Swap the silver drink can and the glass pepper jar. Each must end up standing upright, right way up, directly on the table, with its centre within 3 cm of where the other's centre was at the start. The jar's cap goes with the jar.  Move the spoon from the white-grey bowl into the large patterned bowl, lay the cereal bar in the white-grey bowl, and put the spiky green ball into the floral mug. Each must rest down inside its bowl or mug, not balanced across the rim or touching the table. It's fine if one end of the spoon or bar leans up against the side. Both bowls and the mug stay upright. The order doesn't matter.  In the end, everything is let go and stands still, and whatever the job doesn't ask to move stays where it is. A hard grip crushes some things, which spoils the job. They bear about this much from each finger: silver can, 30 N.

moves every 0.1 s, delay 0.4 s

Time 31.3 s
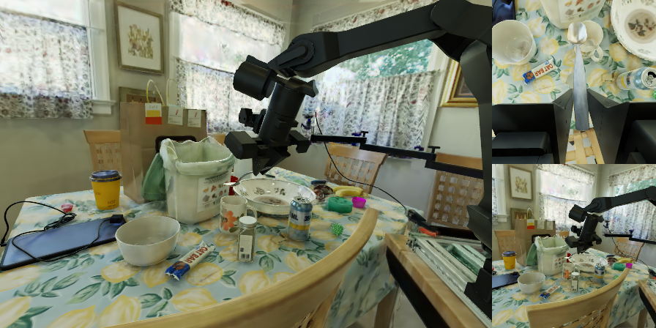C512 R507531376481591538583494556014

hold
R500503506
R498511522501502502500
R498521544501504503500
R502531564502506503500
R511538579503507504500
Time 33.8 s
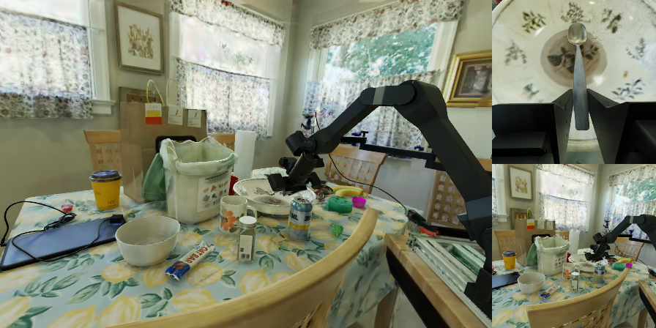C512 R538568448482582555594497535014

R500509500
R500504499500500501518
R500502499500500501518
R500500500500500500512
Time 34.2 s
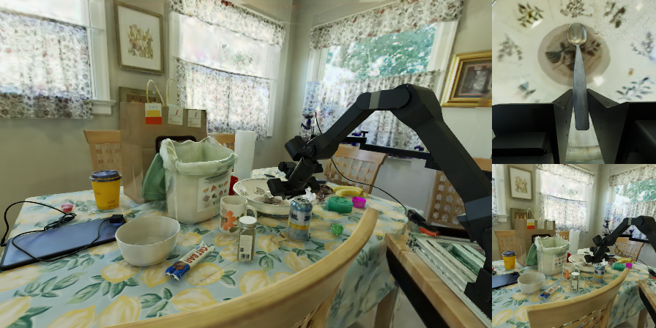C512 R537573448482582555594497535014

hold
hold
hold
hold
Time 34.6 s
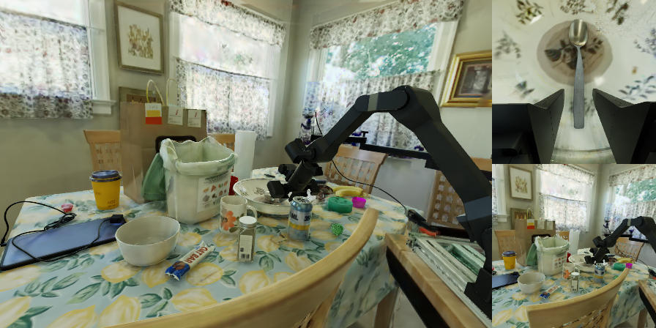C512 R537574448481581555593498536031

R500495498500500500516
R501489497500500500516
R502486496500500500520
R501486496500500500509
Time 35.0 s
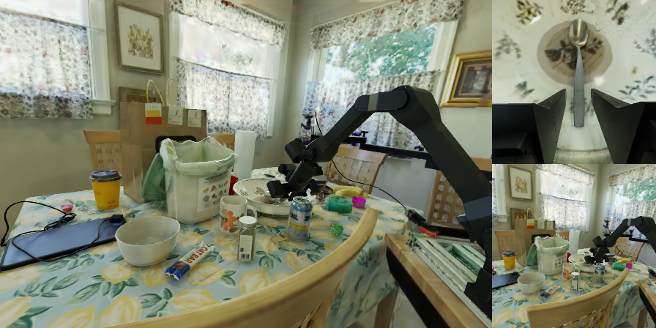C512 R537573448481581555593498536031

R501487496500500500507
R502487496
R502486496
R501487496
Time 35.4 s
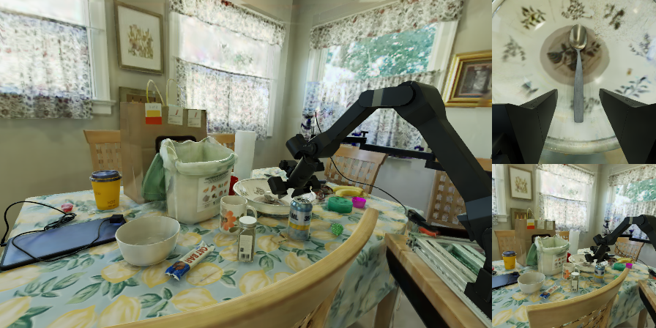C512 R538569446481581555593498536063

R501486497
R502486497
R501485497
R501486496
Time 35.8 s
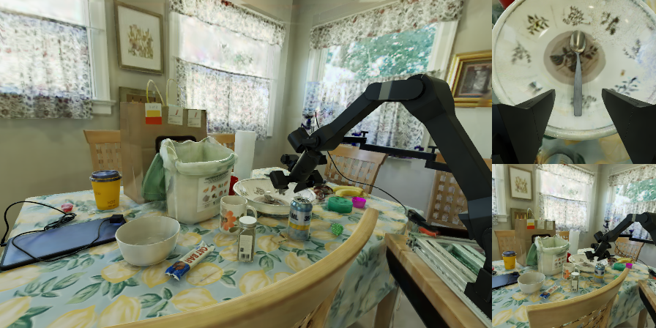C512 R538563445481581555593498536059

R501492498
R501497500
hold
hold
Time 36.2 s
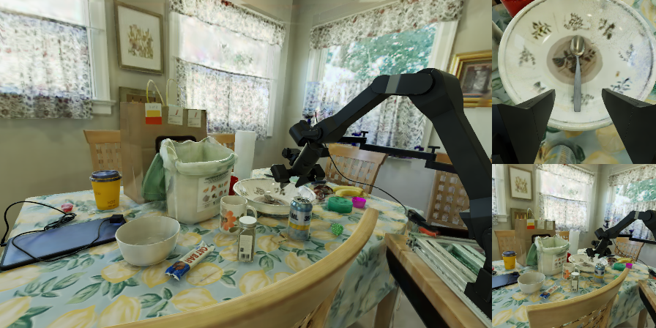C512 R539557444481581555593498536059

R513503494498499498500
R544511478491496492500
R577519455483493488500
R589521436478490488500
R575518431479490492500
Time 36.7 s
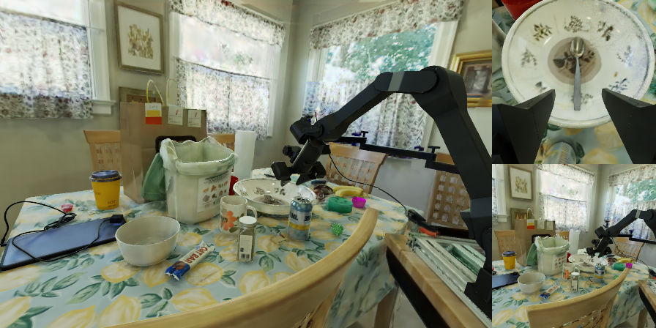C512 R540557443481582555593498536059

R547512448485493496500
R518505476494497499500
R503500495
hold
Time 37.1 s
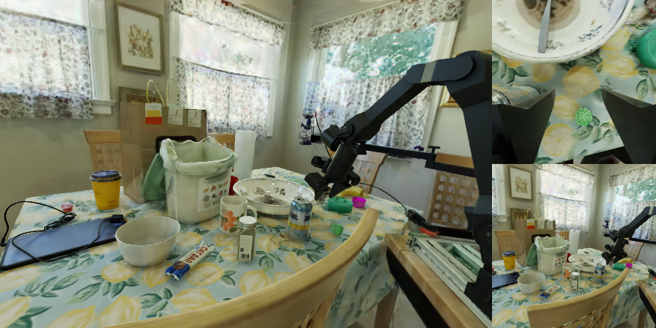C512 R572564421489595529588495548059

hold
hold
R499505500
R499510502
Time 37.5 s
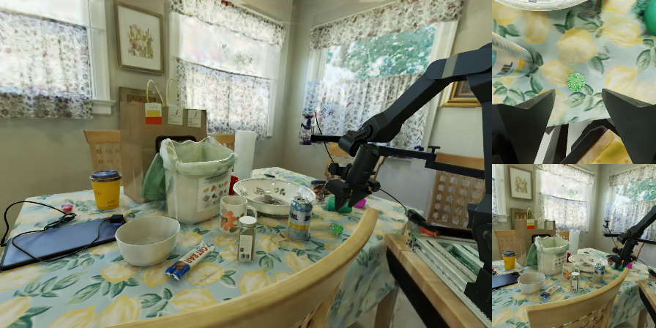C512 R576565415489596524586497550059

R498514502
R498513501
R498513501
R499514502
R500514502
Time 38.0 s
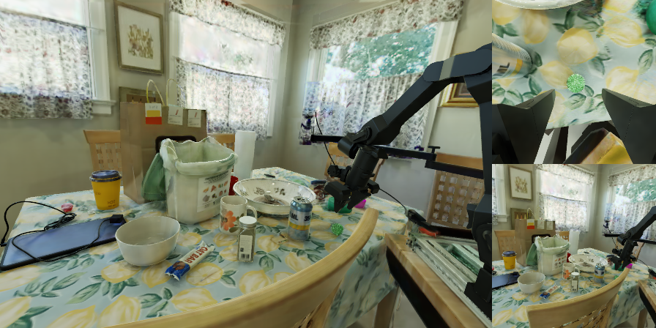C512 R576568416489596525586497550059

R499514501
R499513501
R499513502
R500513501
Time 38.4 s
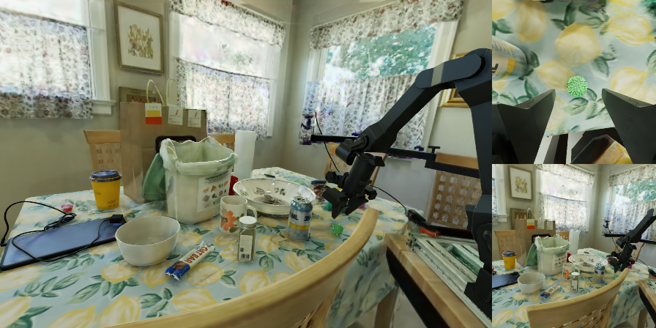C512 R575573416489596525586497550059

R500513501
R500509500
R499508500
R499509501
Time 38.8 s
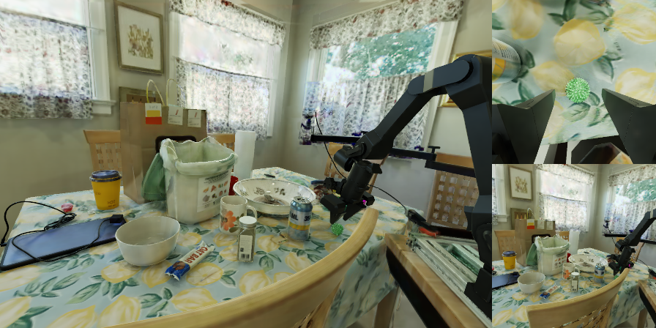C512 R575578417489596524586497550059

R500509501
R500508500
R499508500
R500508500
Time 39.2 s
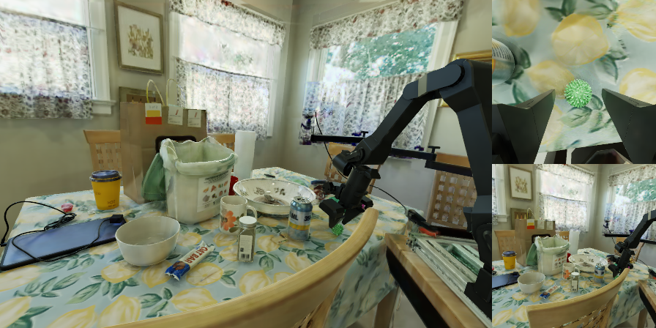C512 R574582417489596524586497550059

R500506500
R500503500500501500495
R500502499499501500495
R500501500499500500495
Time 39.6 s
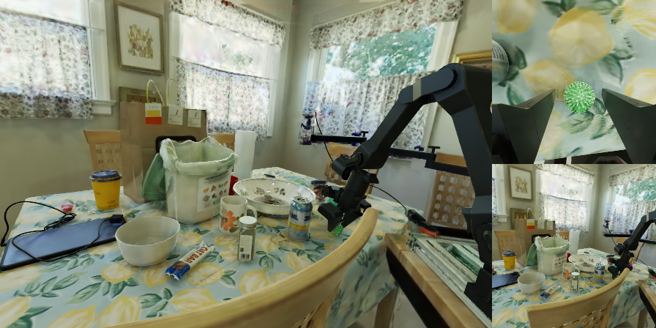C512 R574585417489596524586497550059

R500501500500500500495
R500500500500500500495
R501500499500500500495
R500500500500500500495
